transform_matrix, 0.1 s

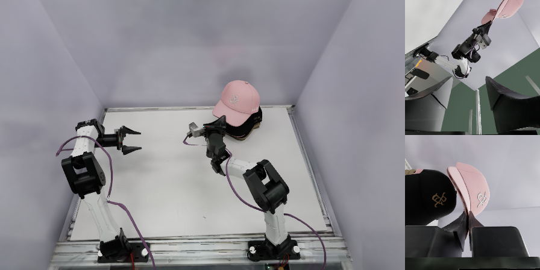R 517 -115 227, 100 -8 6, -6 -1 100, 5. L 415 262 205, 21 -95 -25, 72 -2 69, 59. Camera -92 -18 985, 56 0 -83, -2 -100 -1
right matrix: 0.080 -0.059 0.995 0.517 0.997 -0.011 -0.080 -0.115 0.016 0.998 0.058 0.227; gripper: 0.005
left matrix: 0.662 0.720 0.210 0.415 0.326 -0.025 -0.945 0.262 -0.675 0.694 -0.251 0.205; gripper: 0.059

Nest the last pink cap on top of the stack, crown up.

right matrix: 0.114 -0.076 0.991 0.514 0.992 0.069 -0.109 -0.117 -0.060 0.995 0.084 0.213; gripper: 0.000
left matrix: 0.662 0.719 0.209 0.415 0.326 -0.025 -0.945 0.262 -0.675 0.694 -0.251 0.205; gripper: 0.060
